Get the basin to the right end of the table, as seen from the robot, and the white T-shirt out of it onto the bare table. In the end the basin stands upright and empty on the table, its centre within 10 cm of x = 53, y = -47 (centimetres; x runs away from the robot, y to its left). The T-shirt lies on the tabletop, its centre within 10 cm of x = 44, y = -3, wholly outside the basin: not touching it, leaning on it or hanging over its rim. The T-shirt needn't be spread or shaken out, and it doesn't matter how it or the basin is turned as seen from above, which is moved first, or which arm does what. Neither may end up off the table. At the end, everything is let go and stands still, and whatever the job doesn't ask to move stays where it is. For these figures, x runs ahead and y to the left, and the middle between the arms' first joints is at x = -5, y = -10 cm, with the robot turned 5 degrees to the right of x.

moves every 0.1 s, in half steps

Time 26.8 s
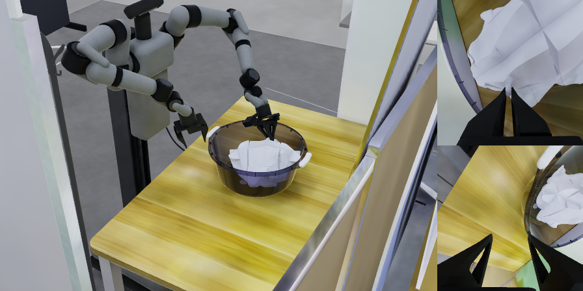C535 R481766627521598506593478528066e394673606 L553786664528584453434552554009e512699756

L501418497500500500492
L503404498503500501492
L504396499514500507492
L504394499523502514492
L503392493526504514492
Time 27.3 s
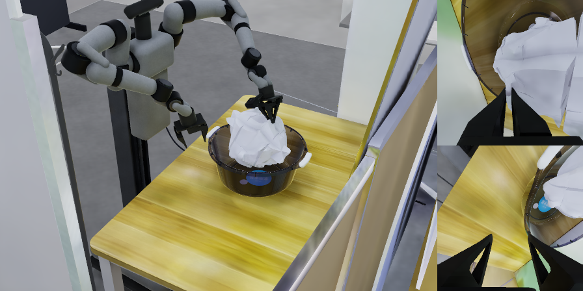C535 R481766627521598506593478528066e394673606 L553764665520592465431538561009e509687757

L503394491525504512492
L498400487526502514492
L497400485527502516492
L496398479527504516492
L494398476526504514492
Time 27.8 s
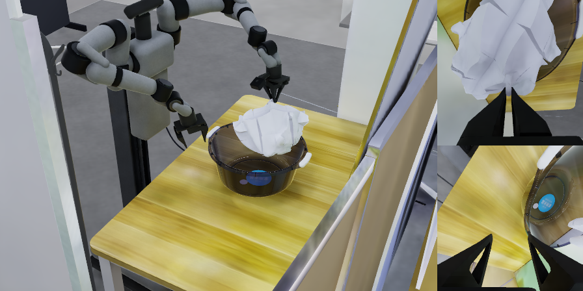C535 R481766627521598506593478528066e394673606 L553743664507599487428513568009e510678750

L491402472522504512492
L492402469517504508492
L494416473508504502492
L495428474
L496460486e487474484
